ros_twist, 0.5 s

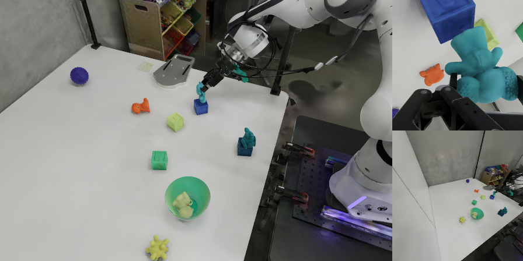R 612 -288 134, 52 66 -55, -48 75 46, 68. Camera 312 545 889, 24 -61 -76, -93 -36 0

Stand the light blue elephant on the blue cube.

twist: {linear: {x: 0.000, y: 0.000, z: 0.001}, angular: {x: 0.00, y: 0.00, z: 0.00}}
gripper: {position: 0.028}
